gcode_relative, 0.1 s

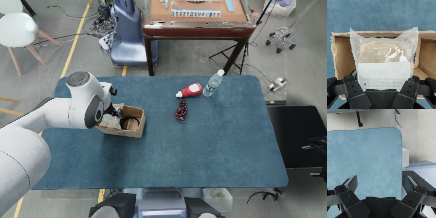R 321 -562 300, -3 0 -100, -100 0 3, 85. L 496 261 174, 0 1 -100, -10 -99 -1, 64. Camera 257 -14 874, 38 2 -92, 6 -100 1

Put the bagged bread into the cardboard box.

T2 G91 G1 X0.1 Y0.2 Z-14.6 A0.0 B0.0 C0.0 S64.0
